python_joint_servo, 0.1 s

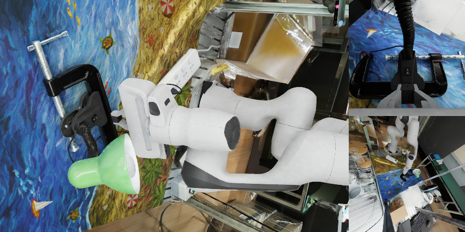R joints 0 24 6 -133 23 170 -3, 558 41 110, 23 13 -96, 51 -86 0, 0. Camera 1075 -91 645, -80 14 -58, -59 -20 78
arm.servo_j([-0.008, 0.419, 0.104, -2.321, 0.394, 2.964, -0.047])
arm.gripper.move(0.000)

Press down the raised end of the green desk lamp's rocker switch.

arm.servo_j([-0.002, 0.470, 0.107, -2.282, 0.393, 2.977, -0.042])
